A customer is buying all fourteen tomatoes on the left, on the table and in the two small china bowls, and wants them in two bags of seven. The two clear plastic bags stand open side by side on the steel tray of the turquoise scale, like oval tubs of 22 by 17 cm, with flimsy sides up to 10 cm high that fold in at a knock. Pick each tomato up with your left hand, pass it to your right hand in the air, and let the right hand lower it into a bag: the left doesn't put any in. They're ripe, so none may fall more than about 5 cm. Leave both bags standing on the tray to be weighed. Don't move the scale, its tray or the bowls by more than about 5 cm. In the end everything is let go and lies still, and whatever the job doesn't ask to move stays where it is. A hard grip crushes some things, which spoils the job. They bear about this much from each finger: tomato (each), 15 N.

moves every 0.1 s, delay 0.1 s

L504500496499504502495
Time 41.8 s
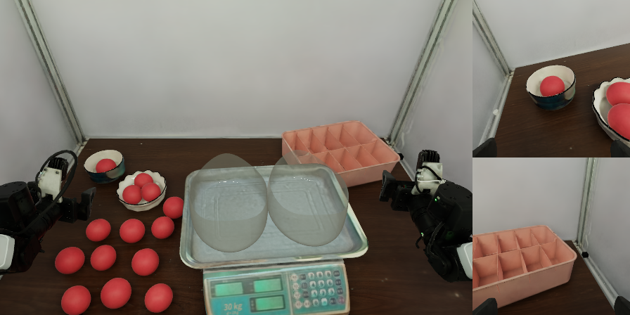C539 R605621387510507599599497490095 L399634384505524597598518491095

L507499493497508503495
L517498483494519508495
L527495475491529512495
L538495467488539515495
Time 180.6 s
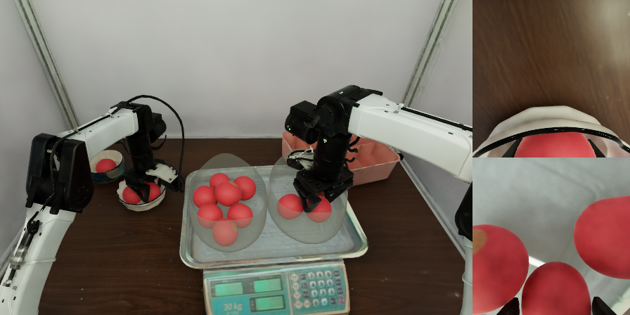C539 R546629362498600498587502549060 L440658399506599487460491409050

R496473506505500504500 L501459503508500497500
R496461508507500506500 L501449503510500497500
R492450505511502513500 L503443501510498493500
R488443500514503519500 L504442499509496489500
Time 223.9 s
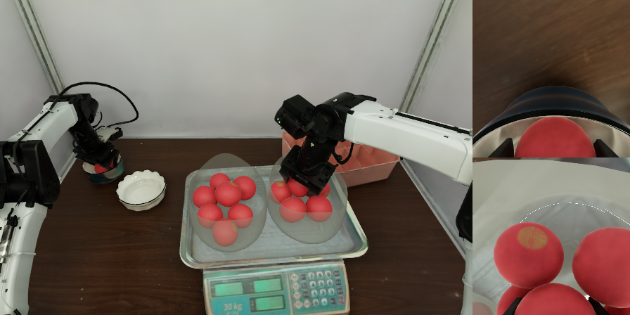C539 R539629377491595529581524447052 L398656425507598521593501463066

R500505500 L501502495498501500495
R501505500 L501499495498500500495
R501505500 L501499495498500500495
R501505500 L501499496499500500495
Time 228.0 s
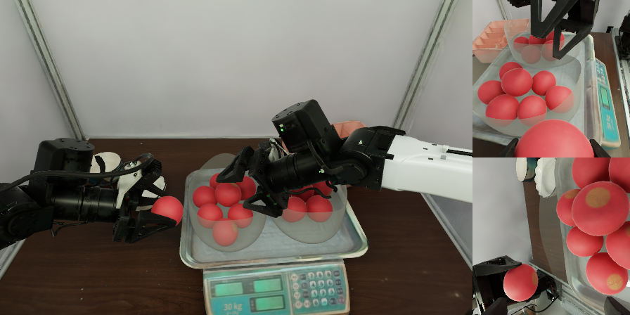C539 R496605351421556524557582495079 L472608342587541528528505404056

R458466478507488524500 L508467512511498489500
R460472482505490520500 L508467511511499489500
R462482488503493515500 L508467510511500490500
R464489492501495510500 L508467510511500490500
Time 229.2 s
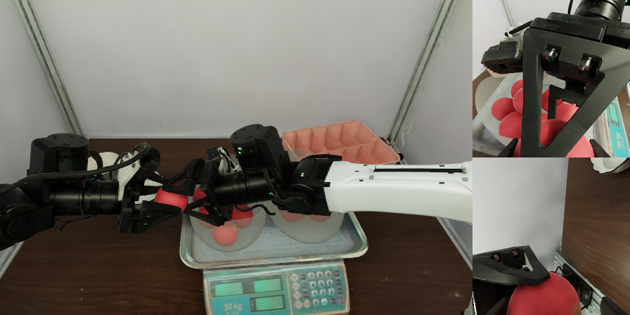C539 R470604346407535515536593509072 L474602344589532533531510406056

R493490495498500502495 L502493501503501498500
R494492495498500501495 L501495501
R494494495498500500495 L501497500
R495496494498500499495 L501498500
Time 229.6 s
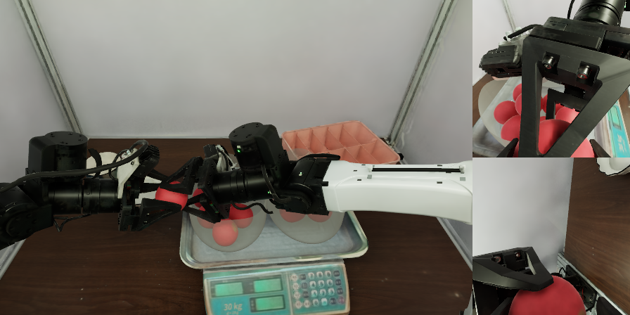C539 R469602347407532515534594510066 L474600345589530533531511406056

R496497494498500499495
R498500495498500499495
R500501497498500499495 L499503500
R500502499499500499495 L499503501
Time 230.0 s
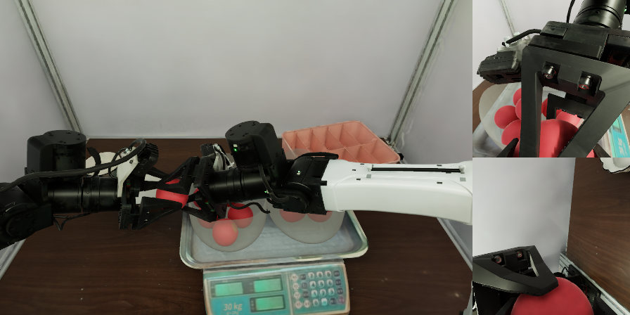C539 R467601346407532515534594508060 L475599345590528533530512406056

R501502499499500499495 L499503501
R501503499 L499503501
R501502499 L499503501
R500502499 L499503500
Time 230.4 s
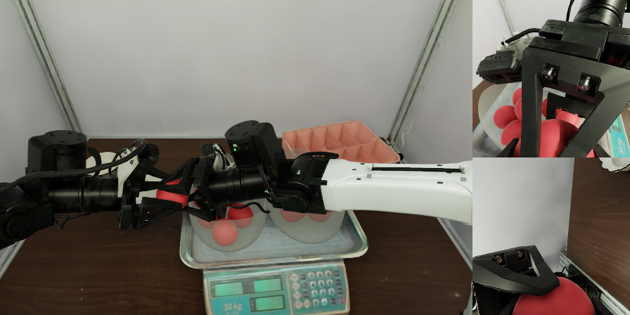C539 R467601346407533515534594508056 L475599344590529532530512405056

L499502500
L499502500
L498502501
L499502501
L499502500
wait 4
L499501501500499501524
L499501501500499501524
R500498501 L499501500499499500516
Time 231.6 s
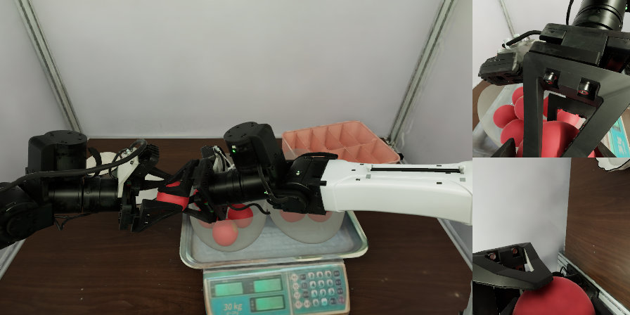C539 R468603345408536515537593506055 L475598345590529533530513406071

R499487502503500504500 L499506499
R498481502504500506500 L499508498497500501500
R498481502504500506500 L500509499497500502500
R507478501504500506500 L493507496497500502500
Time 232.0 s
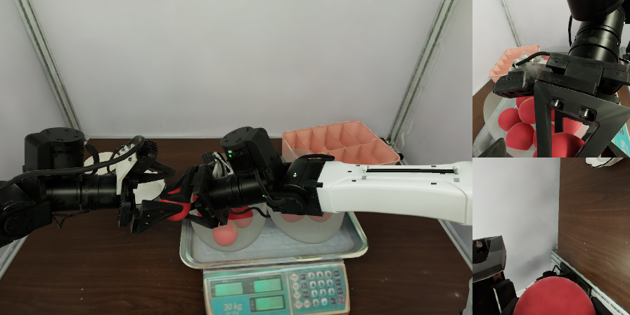C539 R468606345409539514540592505055 L475597345590527534531514406079

R517476500503500505500 L486505494497500502500
R543478505505499495500 L471504480497500502500
R566478511507498487500 L459504466497502502500
R586484522510497474500 L459514447496504502500
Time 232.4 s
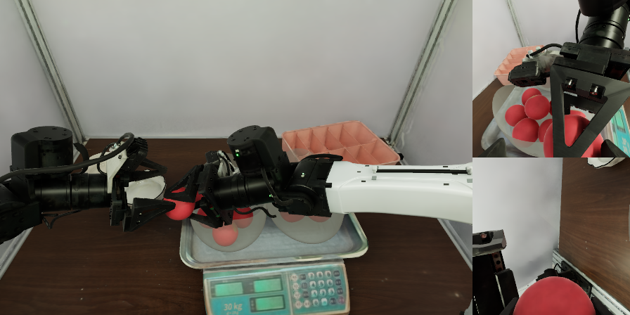C539 R472603344409539515540591507055 L469595344589526537534515407079

R599498531511497463500 L465524436494505503500
R602512532510495454500 L476534439491506504500
R603519528509493449500 L482536447490506505500
R605525523508493447500 L489534463489504506500
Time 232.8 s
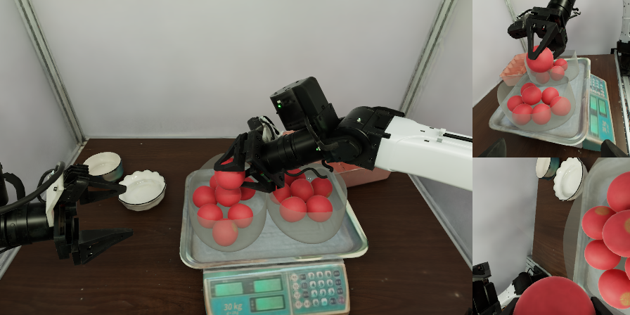C539 R497597357422558522562577516055 L457593328590520539535520408079

R605530522507493445500 L493532474489503506500
R595534517504494449500 L497526484490502506500
R585530514502494454500 L499523493491501505500
R567522507501495465500 L500520497491501504500
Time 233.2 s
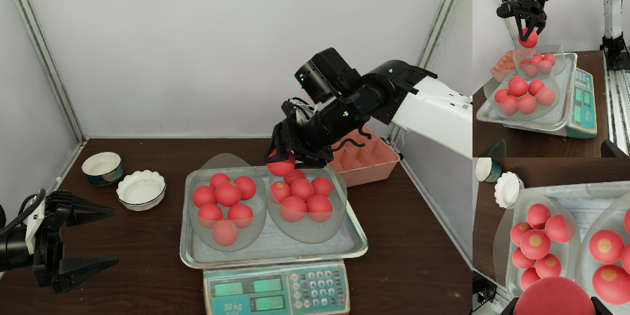C539 R523600366451583528587543524055 L454596320591523536532518407079

R551514504500495473500 L501518497492501504500
R535509501499496482500 L501516497493501503500
R523505500499497488500 L501516497493501503500
R517505499498499492500 L501514498494501503500
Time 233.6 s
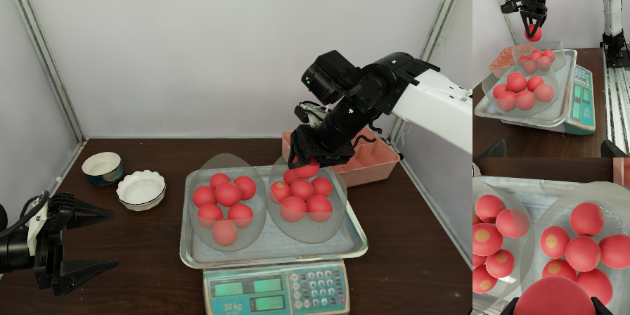C539 R535603368469590529593523528055 L454598320590525535532517407079

R514505499498500493500 L501509498496501502500
R513504499497500494500 L501505498
R513504499497500494500 L502502499
R511504499497500495500
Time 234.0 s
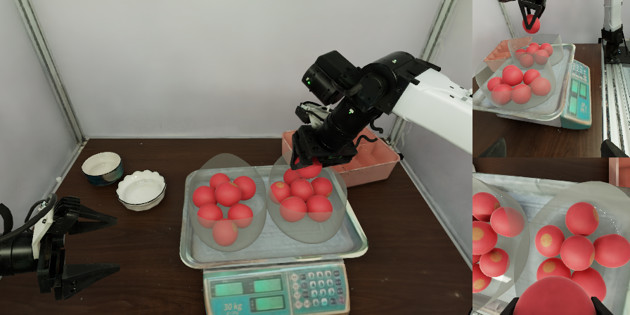C539 R536604368471591529594520529055 L454601319590528534532513406079

R508503499498500496500
R504502498
L500498501
L500498501
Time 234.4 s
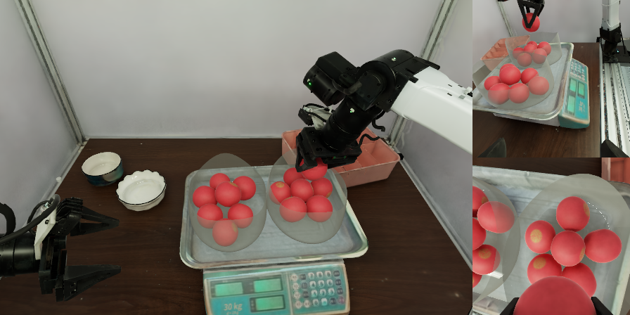C539 R539605368475593527594517528055 L454602319590529533531513406079

L500498501
hold
L500498501
hold
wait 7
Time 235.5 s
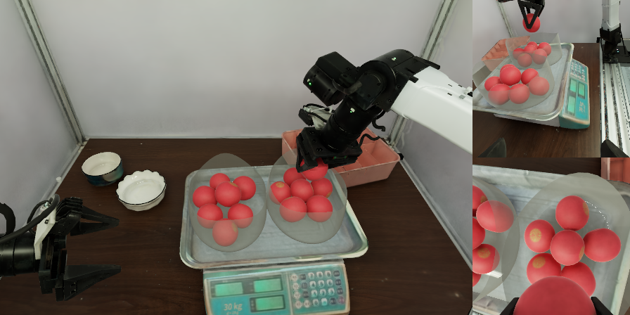C539 R539605368475593527594517528055 L455601319590529533531513406079

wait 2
R499507497
R499516493
R500529488
R502537482
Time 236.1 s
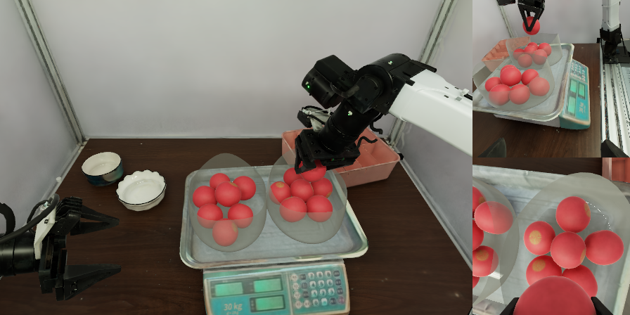C539 R539608368476594526595516528055 L455601319590529533531513406079

R499530482502501502500
R496522486504501504500
R496513493504501505500
R497509496504502504500
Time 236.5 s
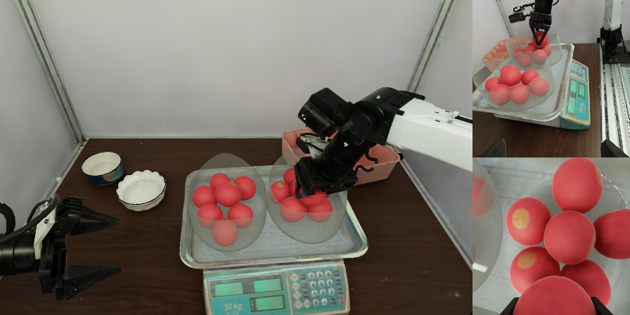C539 R540620363477594524595515529055 L455601319590529533531513406079

R499503497503502503500
R500503495
R501502494
R502502493
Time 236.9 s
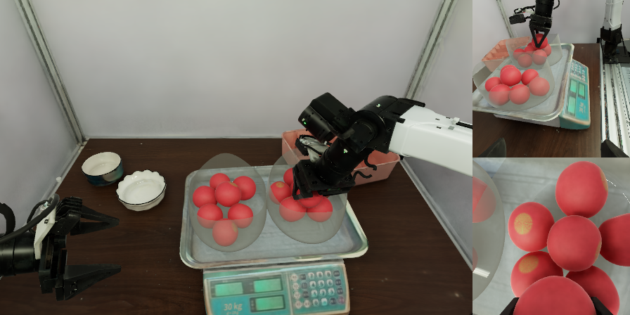C539 R538621364475593527594517528055 L455601319590529533531513406079

R503502492
R503502492
R503502493
R502502494
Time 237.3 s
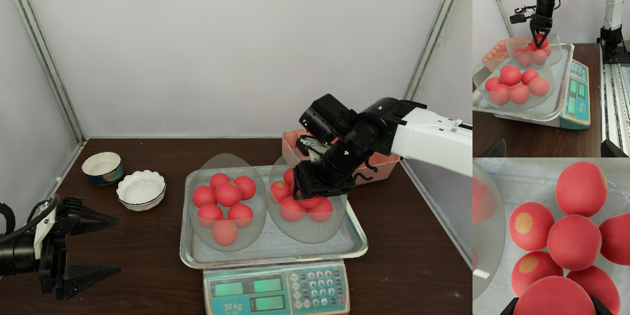C539 R539621363474592528594518528055 L455601319590529533531513406079

R502502496
R502502498
R502502498
R502502498
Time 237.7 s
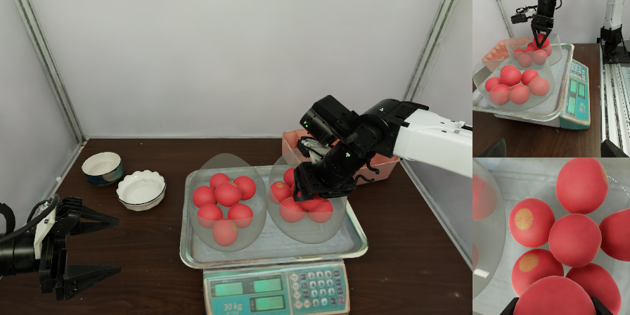C539 R539621362474592528594518528055 L455601319590529533531513406079

R502502498
R501501499
hold
hold
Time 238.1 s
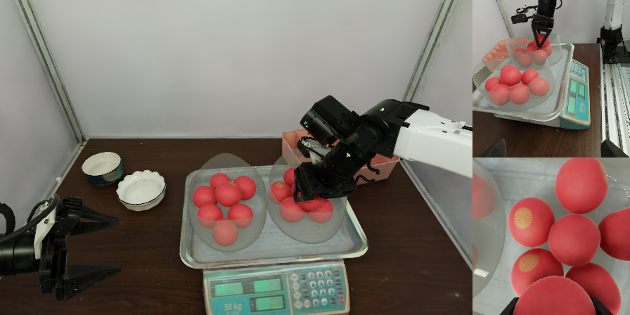C539 R539621362474592528594518528055 L455601319590529533531513406079

hold
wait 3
R501501499499500499509
R501501499499500499509
R500501500500500500506
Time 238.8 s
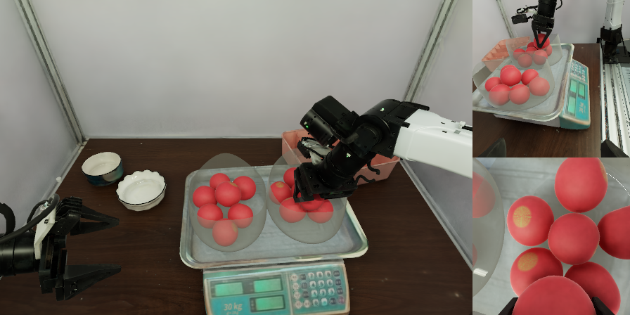C539 R539621362475593528595517528060 L455601319590529533531513406079

R498500502
R498500502
R498500502
R498494504
R499489505
R499474509
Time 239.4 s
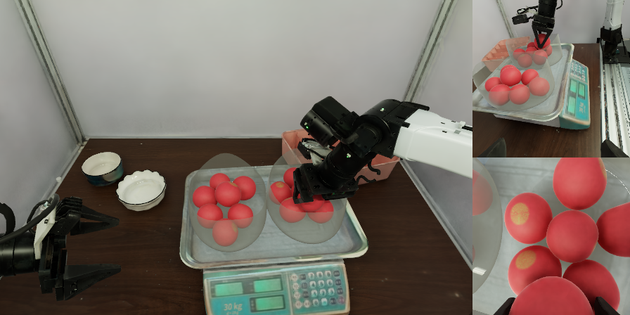C539 R540621361475593527595517527063 L455601319590529533531513406079

R499460514
R504446516502499501517
R511440513502499501517
R523449510503499502511
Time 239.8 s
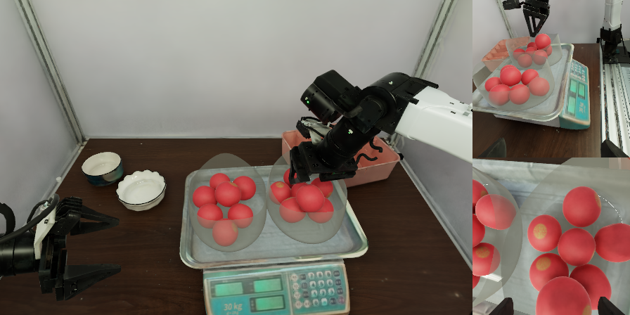C539 R537607366472591531594519528074 L455601319590529533531513406079

R529459507505499503500
R528477504504498502500
R522480502505497503500
R512483500505496504500
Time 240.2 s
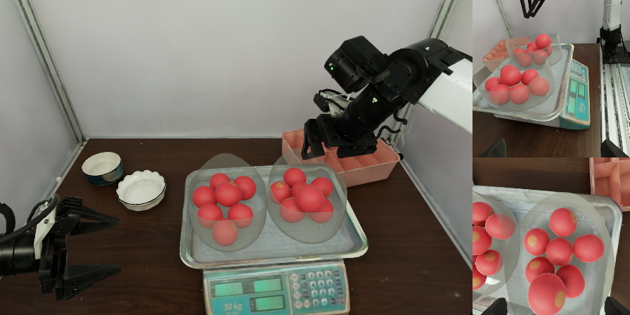C539 R544596370471589535594520527080 L455601319590529533531513406079

R506488499504496503500
R503494500502497502500
R502497501
R502498502
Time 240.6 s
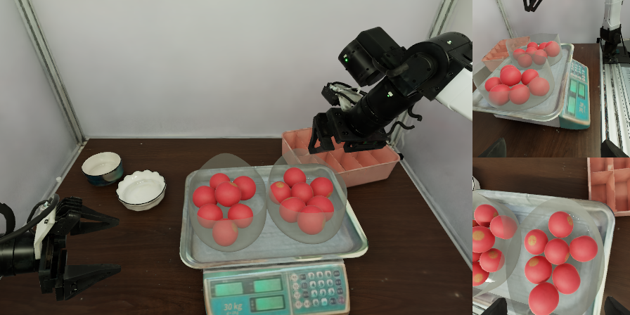C539 R546593369469587537593521529080 L455601319590529533531513406079

R502498502
R502498502
R500498501
R499497500
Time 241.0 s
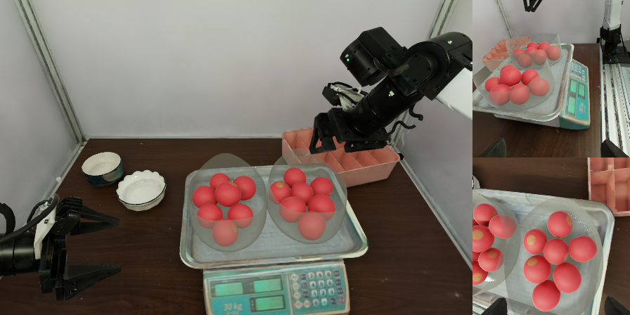C539 R547593369469588537593521530080 L455601319590529533531513406079

R499497500
R499497501
R499498501
hold
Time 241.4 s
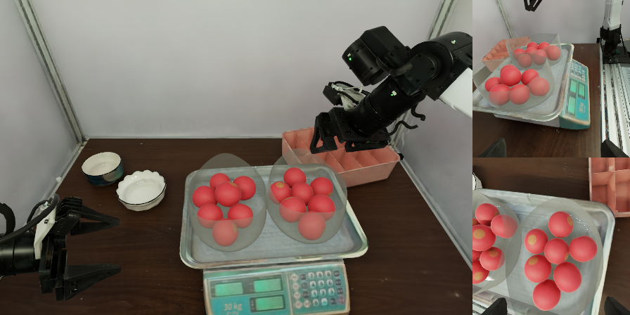C539 R547593369468587537593521530080 L455601319590529533531513406079

hold
hold
hold
hold
